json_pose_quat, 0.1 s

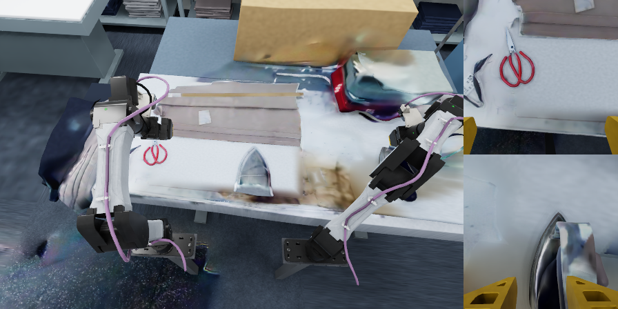R 368 -554 146, 34 0 -94, 11 -99 4, 31. L 286 285 271, 46 0 -89, 0 -100 0, 92. Camera -164 12 926, 50 3 -87, 5 -100 0
{"right": {"position": [0.368, -0.554, 0.146], "rotation": [0.010, 0.983, 0.058, 0.173], "gripper": 0.031}, "left": {"position": [0.286, 0.285, 0.271], "rotation": [0.000, -0.971, -0.001, -0.237], "gripper": 0.092}}

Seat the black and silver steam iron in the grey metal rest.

{"right": {"position": [0.336, -0.562, 0.123], "rotation": [-0.020, 0.994, 0.046, 0.097], "gripper": 0.030}, "left": {"rotation": [0.000, -0.972, 0.000, -0.236], "gripper": 0.093}}
